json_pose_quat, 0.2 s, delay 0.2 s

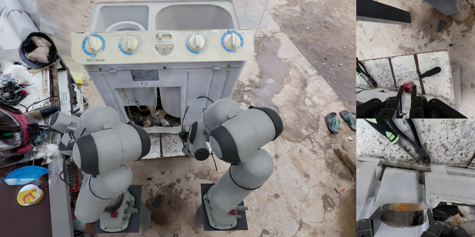R 379 -135 217, 68 8 -73, -12 99 0, 65. L 292 328 267, 4 -44 -90, 13 89 -43, 13. Camera -175 -41 1361, 49 -1 -87, -2 -100 0
{"right": {"position": [0.379, -0.135, 0.217], "rotation": [0.368, -0.055, 0.928, 0.020], "gripper": 0.065}, "left": {"position": [0.292, 0.328, 0.267], "rotation": [0.032, 0.058, 0.973, -0.223], "gripper": 0.013}}

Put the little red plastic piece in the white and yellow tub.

{"right": {"gripper": 0.025}, "left": {"position": [0.244, 0.407, 0.272], "rotation": [0.035, 0.042, 0.970, -0.236], "gripper": 0.000}}
